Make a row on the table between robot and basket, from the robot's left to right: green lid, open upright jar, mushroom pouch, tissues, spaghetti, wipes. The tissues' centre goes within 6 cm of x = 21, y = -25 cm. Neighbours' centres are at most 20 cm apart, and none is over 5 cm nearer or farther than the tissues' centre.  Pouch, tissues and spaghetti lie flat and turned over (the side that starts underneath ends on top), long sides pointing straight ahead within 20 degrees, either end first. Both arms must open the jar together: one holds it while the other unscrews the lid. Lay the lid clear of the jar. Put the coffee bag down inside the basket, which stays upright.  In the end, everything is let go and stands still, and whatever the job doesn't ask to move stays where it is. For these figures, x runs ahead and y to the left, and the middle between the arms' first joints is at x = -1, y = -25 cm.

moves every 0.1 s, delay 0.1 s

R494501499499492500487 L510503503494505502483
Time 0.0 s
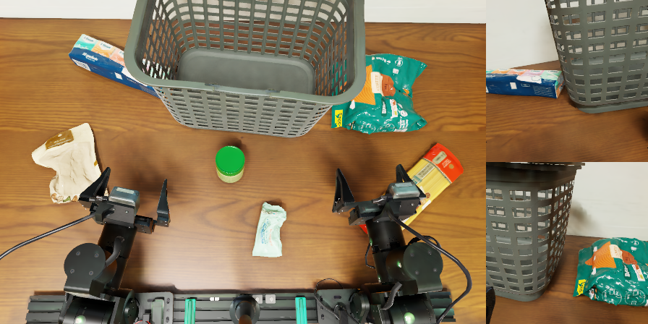C571 R565650299491504599599494510108 L456655296515512598598513483107

R488503499499484499487 L520505506489509504483
R481504499498477499494 L529504507485513506491
R471505499497470499500 L534491507488515506500
R466508498496467499500 L535485509490516506500
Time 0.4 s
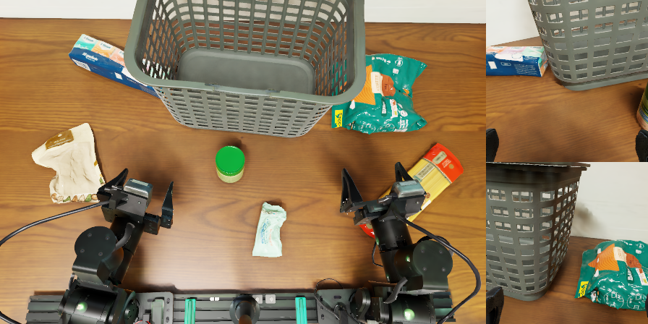C571 R565650300480505598598494521096 L463662297524532592595513471091

R465507496497466499500 L535485509489516506500
R465506495497466499500 L536487509489517506500
R466506494498466499500 L537488509488517506500
R467503494499467499500 L537491509488517506500
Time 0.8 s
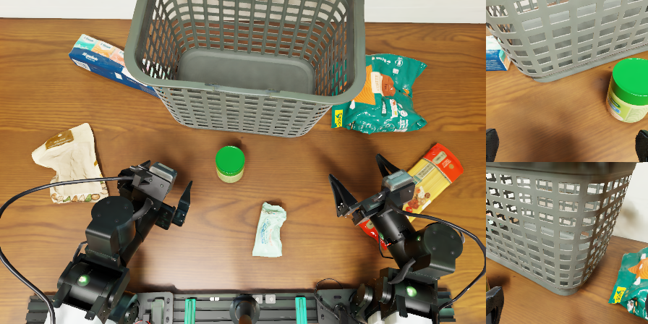C571 R558652301455509589589495545096 L471662299533547582589512456091

R469499494500468500500 L536491510488517505500
R470495494501469500500 L535493511488518505500
R470495493502470500500 L536494512489518504500
R468496491503470500500 L535498512489519504500
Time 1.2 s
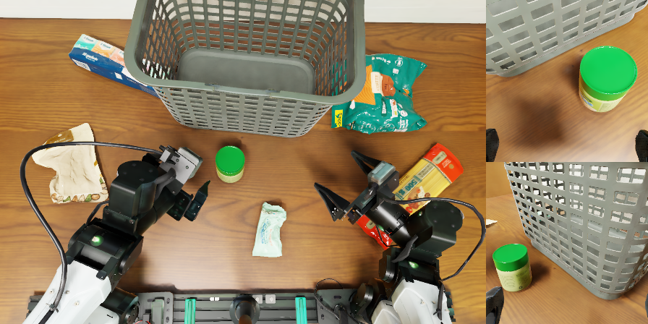C571 R548655301429512569570499572096 L482665302541567562580507440091

R466498489504470501500 L534502512488519504500
R465500486504471501500 L533507516491517503500
R465503484503472502500 L534513519494515501500
R474500487503479501500 L526509514497511500500
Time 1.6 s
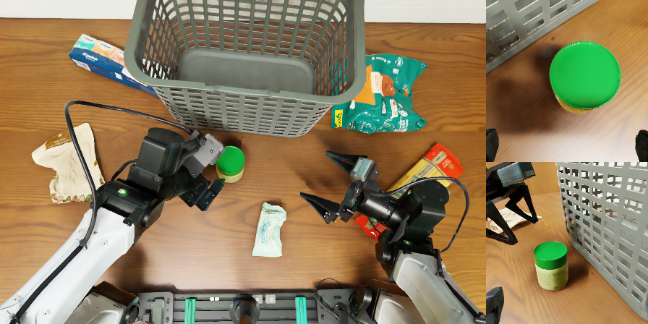C571 R539658298414511549549500587096 L489670305544578545571501430091

R474501487503481502500 L518499510501508499500
R473501487503482502500 L513489508504505498500
R473505486500482503500 L512487508504504497500
R483503490499488502500 L511488507504504497500
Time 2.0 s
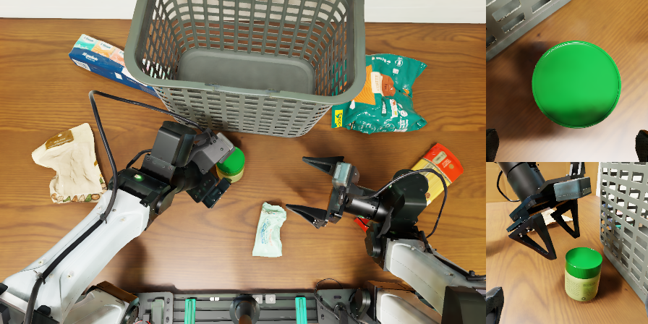C571 R530660294405509531531497595096 L492675306545580540568499426091

R486503492497490502500 L510488507504504498500
R486501493498491502500 L509488507503503498500
R485502494498491502500 L508491506502503498500
R487501495498492502500 L505496503
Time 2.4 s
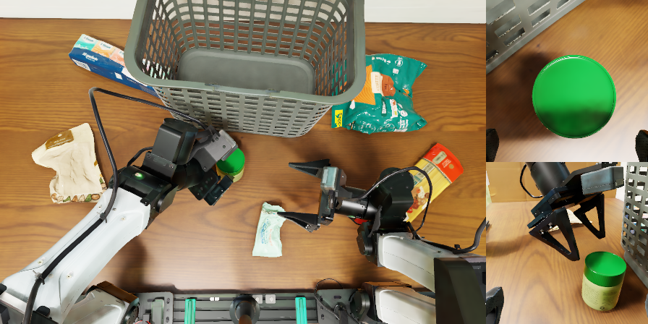C571 R525662292403508521521497598096 L494672308547579541566500425091

R489501496498493502500 L502500500
R490500497498494502500
R490501497497494502500
R490501497497494502500
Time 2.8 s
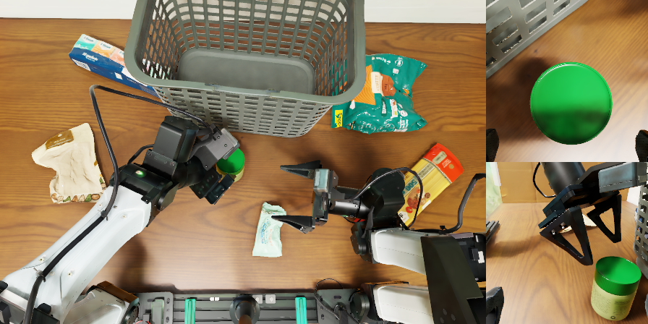C571 R521662290401506515515497599096 L494672308548578540565499424091

R492501497496494501500
R495500498496496501500
R497498499498497501500
R497498499
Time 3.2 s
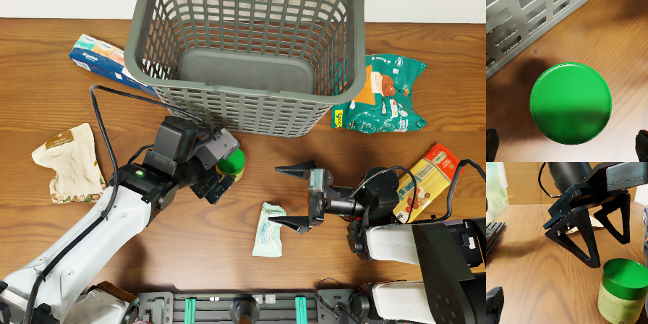C571 R520663290401506513513499599096 L494672308548578540565499424091

R497499499498497501500
R498499499
hold
hold
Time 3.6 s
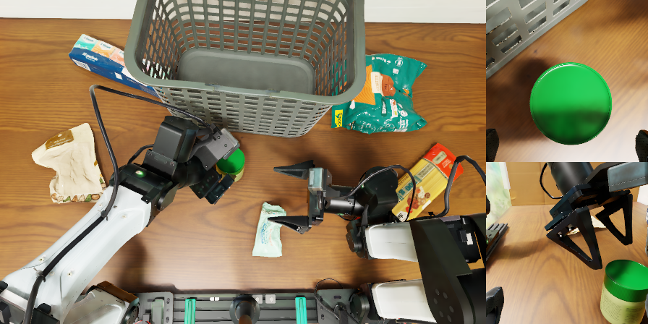C571 R519663289401505511511500599096 L494672308548578540565499424091

hold
hold
hold
hold
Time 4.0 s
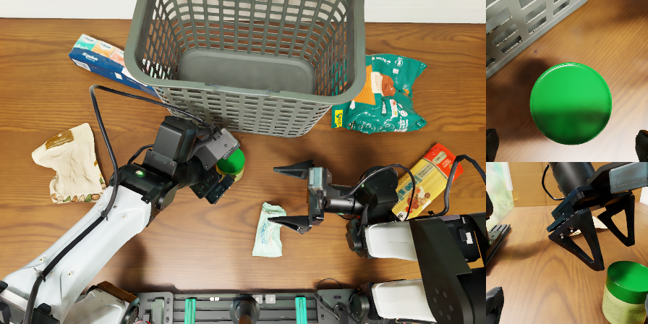C571 R519663289401505510510501600096 L494672308548578540565499424091

L505505504501501500500
L510509507501502500500
L509511504
L508511502
L507509504499501501500
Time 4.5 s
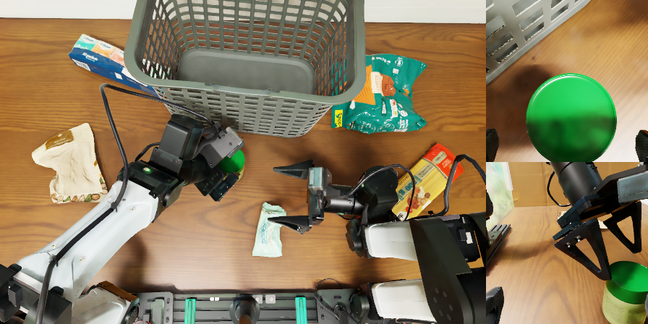C571 R519663289401505510510501600096 L497674310549577540564500423091

L507510504
L505510503
L504508502500500501500
L504507503
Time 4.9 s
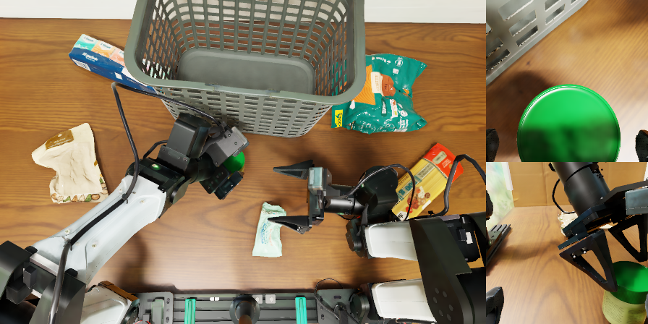C571 R519663289401505510510501600096 L499677312550578539562500422091

L503508503
L503509503
L502507502
L500505501
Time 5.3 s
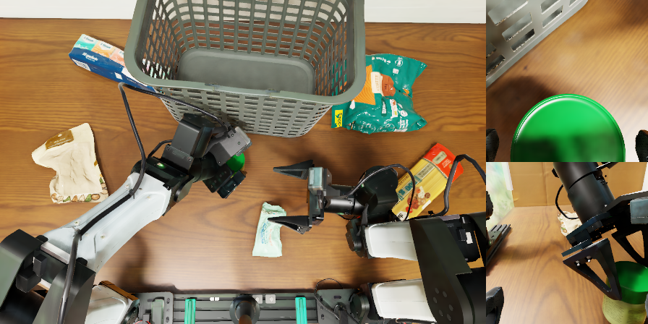C571 R519663289401505510510501600096 L501679312550577539562500421091

L499502501
L499502501
L499502501
L498502500
L498502500
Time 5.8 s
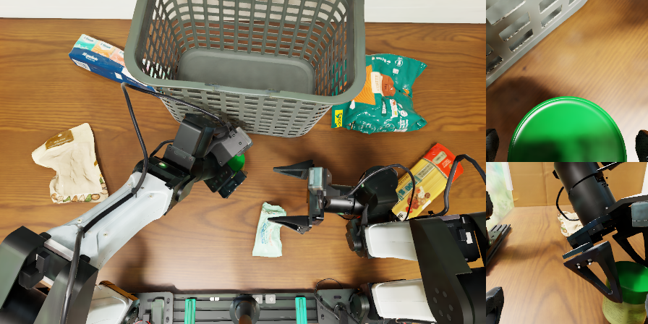C571 R519663289401505510510501600096 L501679313550578539562500421091

hold
L499501499499500500460
L500501499499500500460
L500501499499500500460
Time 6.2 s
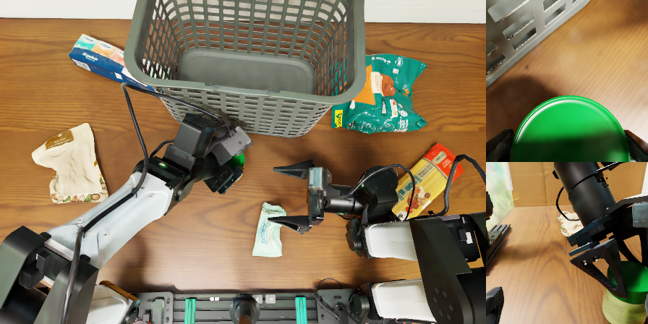C571 R519663289401505510510501600096 L501679313549578539563500422065

L500501499499500500460
L500501499499500500460
L500501499499500500460
hold
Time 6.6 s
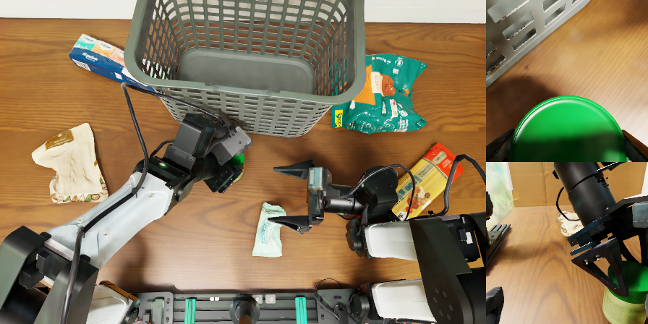C571 R519663289401505510510501600096 L501679313549578539563500422065

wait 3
L500496497
L499492495
L499482492
L500471488
L501457486503501498490
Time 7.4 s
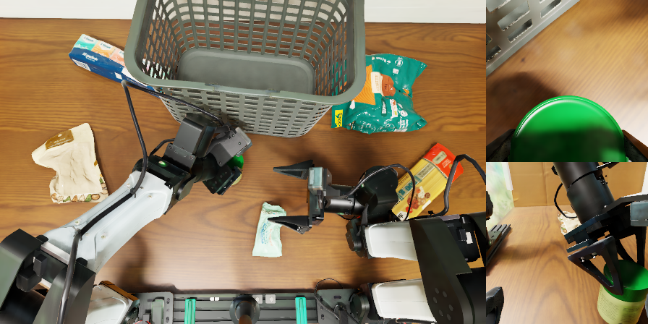C571 R519663289401505510510501600096 L500679310547581536563498422065

L503444490507500497490
L504451499509500496490
L504466504508500496490
L502483504505499498490
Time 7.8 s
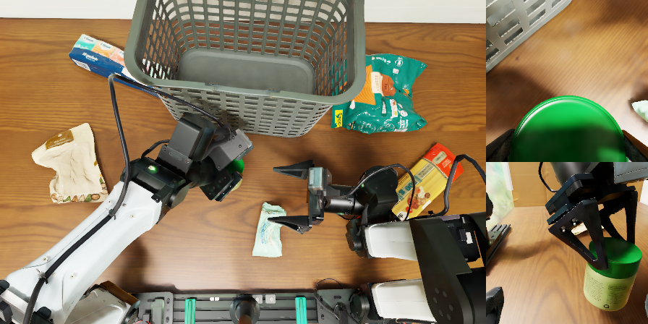C571 R519663289401505510510501600096 L500668306548580536562498422065

L500489502504500499490
L501488503504500498490
L501488503504500498490
L501489503504500498490
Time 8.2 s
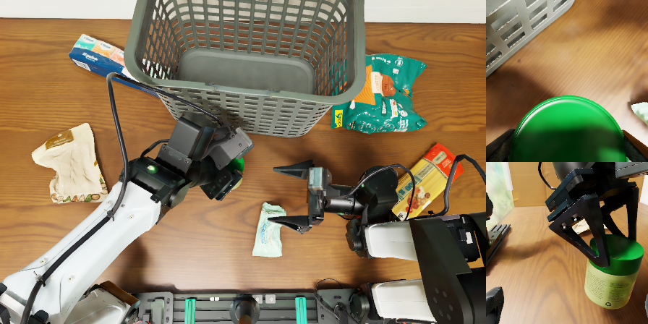C571 R519663289401505510510501600096 L500667306548580536562498422065

L501490503504500499490
L501494503
L501496502
L501498502
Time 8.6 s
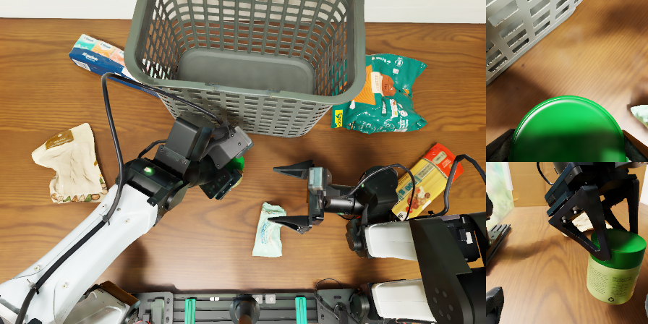C571 R519663289401505510510501600096 L500665306548579538563499422065

L501498501
hold
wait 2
L494499493500508500490
L488499486500515500490
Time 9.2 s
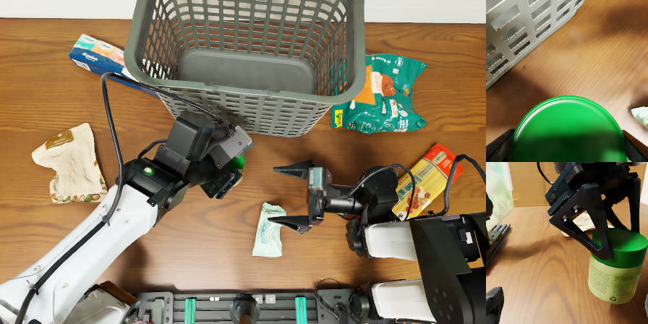C571 R519663289401505510510501600096 L501665306549578539562500422065

L485499479499522500490
L483501477499525499490
L485502474499528499490
L486499474500530498490
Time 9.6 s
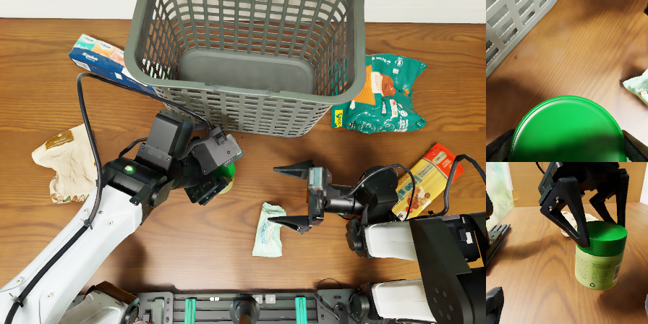C571 R519663289401505510510501600096 L495664301553580529548500412065

L488497474501530497490
L489494477502530495490
L488495477502530495490
L488496477501530495490
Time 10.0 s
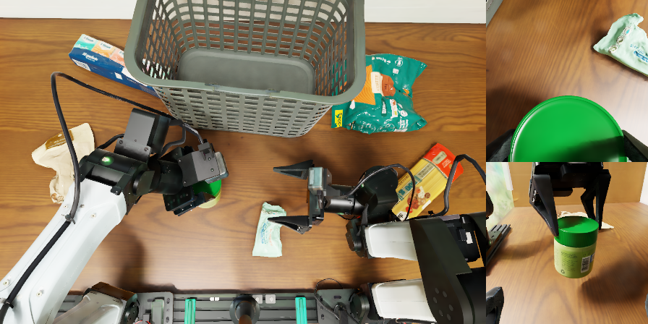C571 R519663289401505510510501600096 L488663293557581512524497403065

R486505499500494500500 L490499480501528495490
R472510498500488500500 L491501482501526495490
R467513498499486499500 L492501485501522495490
R465514498499485499500 L492501485500521495490
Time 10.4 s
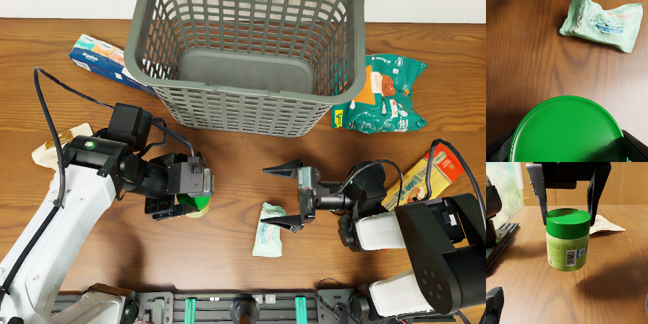C571 R512665288400505498498501600096 L483662286558581496496498400065

R464514498500485500500 L491501484499520495490
R466515497500485500500 L491501484499519495490
R465512493500487500500 L491501485499518495490
R464507490500488500500 L491501486498517495490
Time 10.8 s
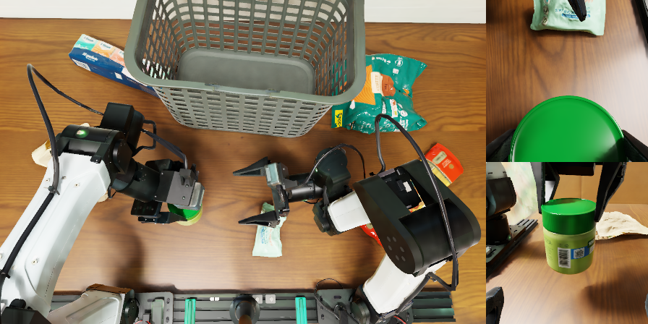C571 R499670288402505481481500598096 L479661282557581485477498403065

R461507488499488500500 L490502485497517496490
R473505493499492500500 L493504489498512496490
R487504498498497499500 L496504493498508497490
R498502501 L498504494496503497490
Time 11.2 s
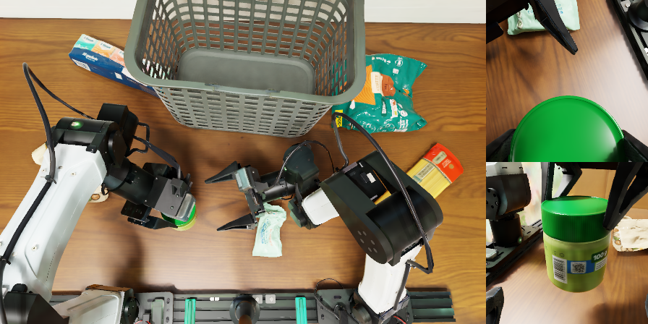C571 R489671284405504470470498595096 L476661279555581479463501407065

L499504494495501498490
L500504494494499498490
R490502497 L500504494493499498490
R481502494 L500503495494499498490
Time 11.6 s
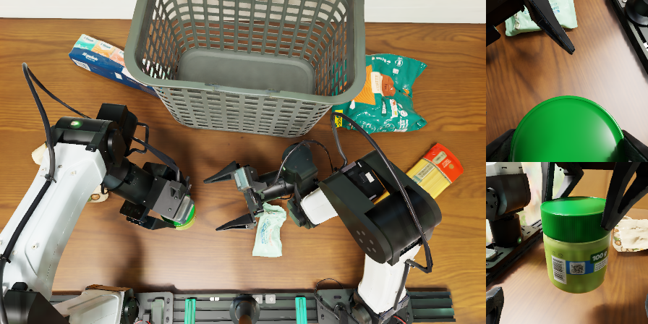C571 R489671284405504470470498595096 L476661279555580478462501408065

R474503492 L501502496496499498490
R475503494 L502500497498499498490
R478502497 L502500497
R486501500499503499500 L501501497
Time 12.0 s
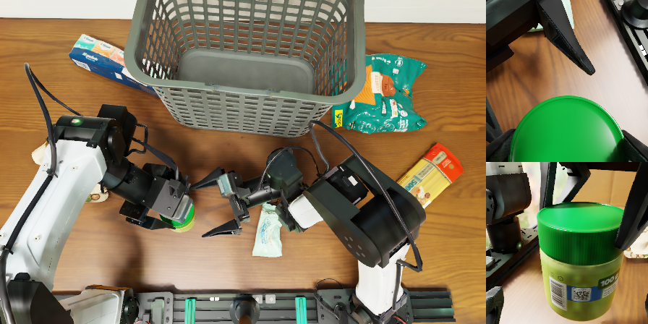C571 R481672281406505468468499595096 L476661279556579476462499407065

R489501501 L500501497
R490501501 L500502497
R489502499 L500502498
R490503499
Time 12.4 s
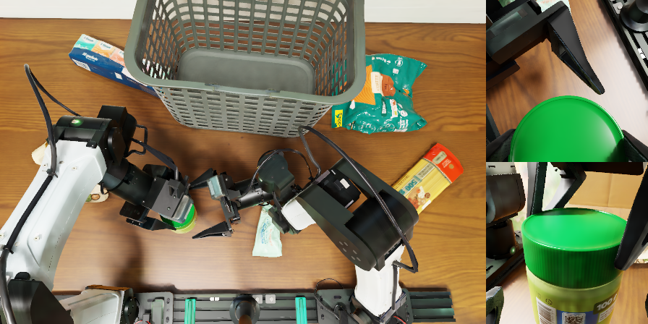C571 R476671280405505469469499595096 L476661278557578475463498407065

R492503499
R492502499
R492503499
R493503499
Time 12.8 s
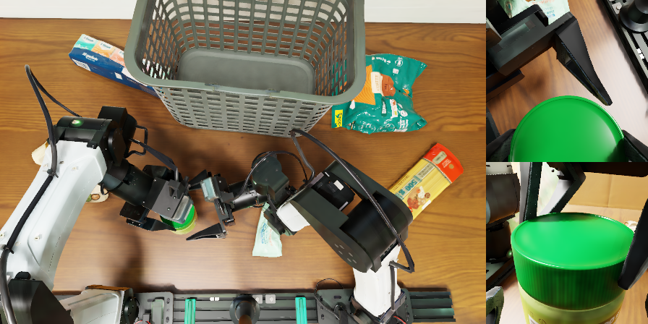C571 R474672279405505469469499595096 L476662278557578475463498407065

R496503500
R498502501
R499502501498500500460
R500502501498500500460
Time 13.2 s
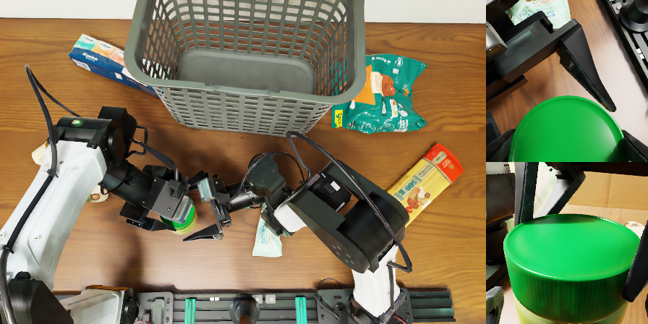C571 R473672279405505470470499595085 L476662278557578475463498407065

R500502500499500500460
R500500502499501500460
R500500502499501500460
R500500502499501500460
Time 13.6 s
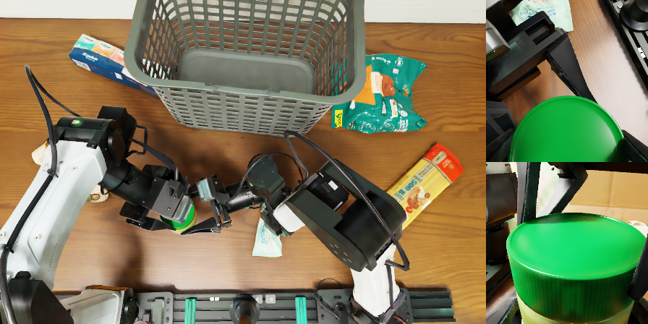C571 R473672279405505469469500595066 L476662278557579476463498407065

hold
hold
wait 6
L500499500500492500490
L500499501500483500490
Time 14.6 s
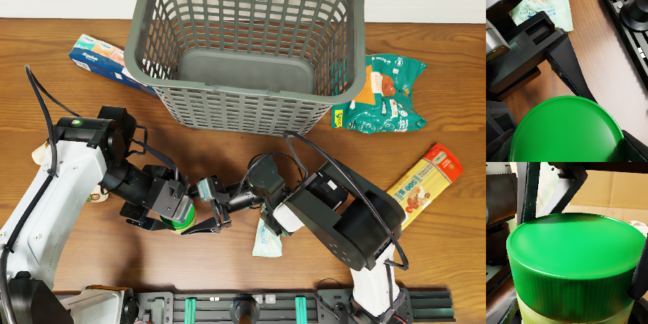C571 R473672279405505468468500595066 L476662278557578476464497407065

L501499501501476500490
R500499503 L501498503501472500490
R500499505 L501497504500470500490
R499499505499503499490 L500497505499469499490
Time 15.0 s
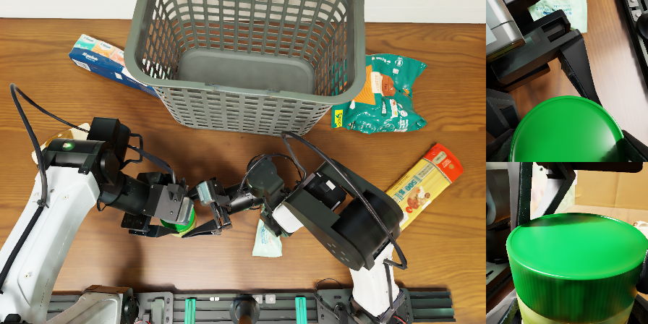C571 R473673277406505466466499594066 L476662277560579489482499402065

R499499505499503499490 L500497505498468499490
R500499505499503499490 L500498505498469499490
R500498504 L500497505498469499490
R500498503 L499497504498468499490
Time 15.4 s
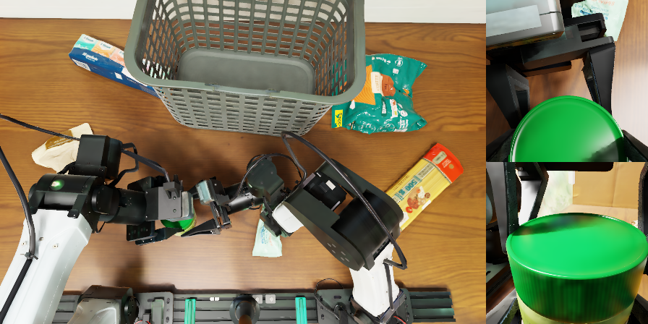C571 R472673278405505468468500595066 L476662279560579511516501401065

R500498502 L499497503498469500490
R501498501 L499498503498469499490
L499498503498469499490
L499499502498469499490
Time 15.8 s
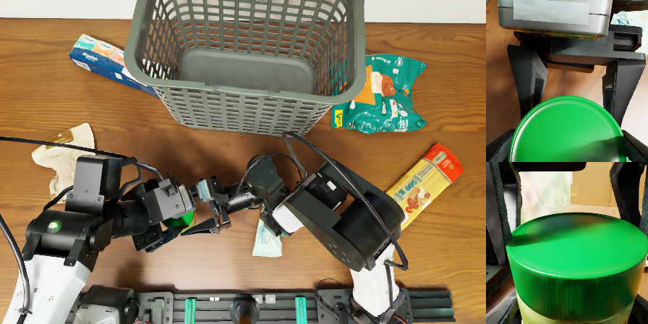C571 R472673279405505469469500595066 L476662280554579529545502411065

L499499502498469499490
L499500502499470499490
L498500502499470499490
L498500502500470498490
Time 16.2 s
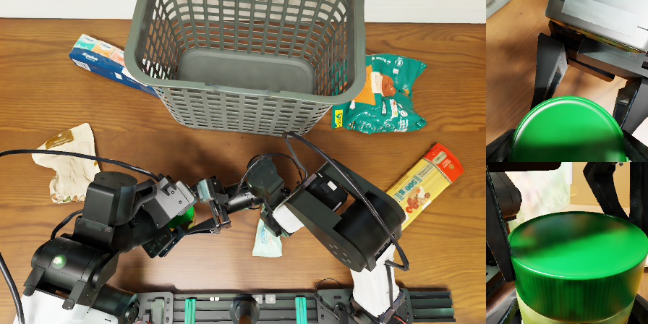C571 R472673278405505469469501595066 L476662280544580542567503426065

L497499503500469498490
L497501503500469499490
R499497502 L496502503500468498490
R499497502503500502490 L496501503501467497490
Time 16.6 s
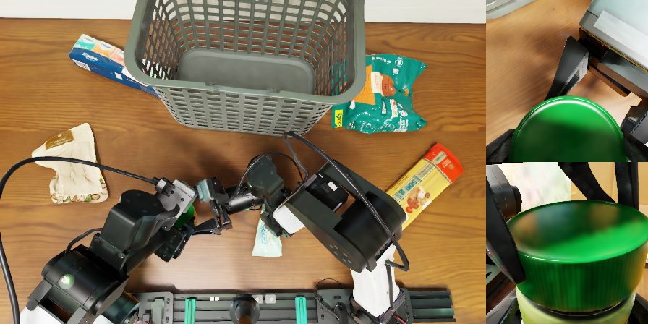C571 R473673278405506468469504595066 L476661280528579555586505449065

R499497502503500502490 L496501503500475497490
R499497502503500502490 L497501503500484497490
R499497501503499502490 L498497502500491498490
R499497500503499502490 L499494501500496500490
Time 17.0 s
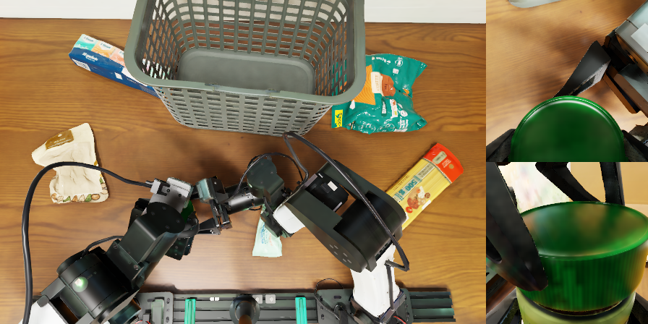C571 R473673278405506470470503595066 L475661281519578560594502466065

R500497500503499502490 L500488501
L500483501
L500473502
L501466502
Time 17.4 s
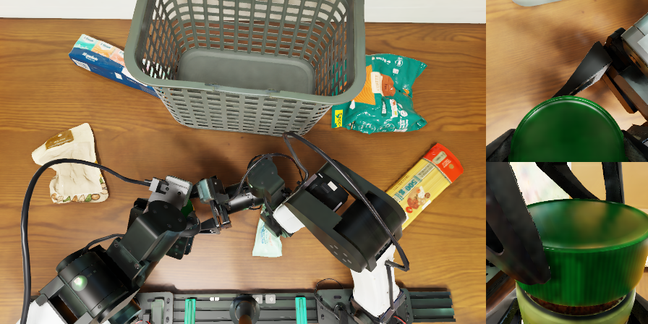C571 R472672278405505469469500595066 L475659281518579559594503467065

R501503501 L502469504503499499490
R502503501 L502480504504499499490
R500503490498495499490 L502486507505498499490
R500503485498493499490 L500487508505498499490
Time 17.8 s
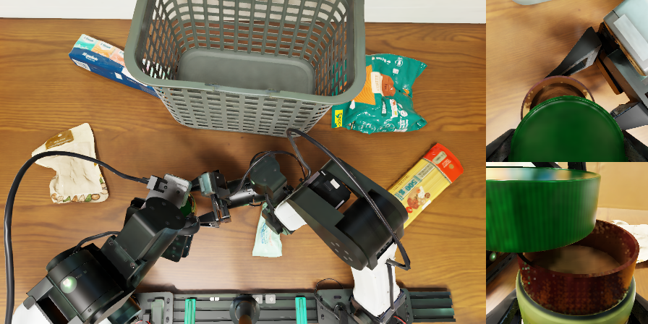C571 R472672283403505476476499597066 L475655279519581556594502466065

R500503485498493499490 L500487508505497499490
R500502488499494499490 L500487508505497499490
R500502489499495500490 L499488508505497500490
R500500492500497500490 L498492506504498500490
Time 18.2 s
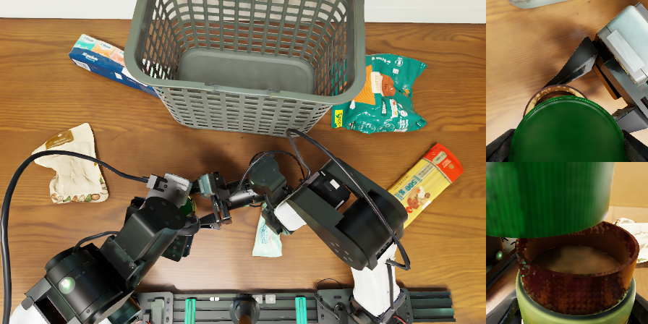C571 R473673281404505472472501596066 L476653280519580557594501466065

R500500496 L498495504503498501490
L499497503
L500497502
hold
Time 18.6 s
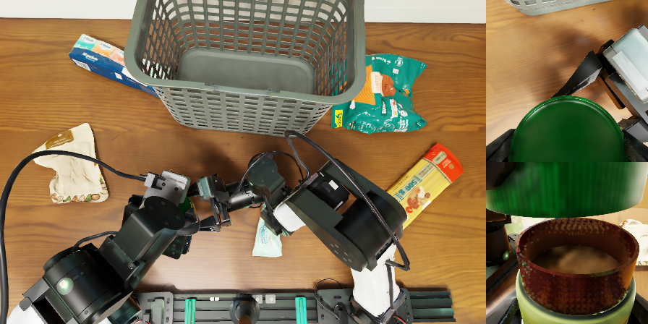C571 R472672280405505470470501595066 L475651281517579559595503468065

hold
hold
hold
L489491496497500504490
L477482492495500509490
